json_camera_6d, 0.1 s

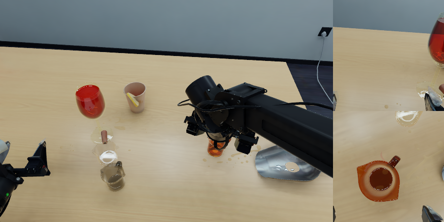R 141 66 601, 22 26 94, 91 31 -30, 87. L -343 85 546, 1 -66 75, 100 -3 -5, 88. Camera 605, 0 -68 -74
{"right": {"position": [0.141, 0.066, 0.601], "rotation": [0.366, -0.915, 0.172, 0.905, 0.306, -0.295], "gripper": 0.087}, "left": {"position": [-0.343, 0.085, 0.546], "rotation": [-0.054, -0.752, -0.656, 0.998, -0.031, -0.046], "gripper": 0.088}}

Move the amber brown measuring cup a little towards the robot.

{"right": {"position": [0.142, 0.066, 0.603], "rotation": [0.366, -0.915, 0.171, 0.904, 0.306, -0.297], "gripper": 0.088}, "left": {"position": [-0.343, 0.085, 0.546], "rotation": [-0.053, -0.752, -0.657, 0.998, -0.031, -0.046], "gripper": 0.088}}
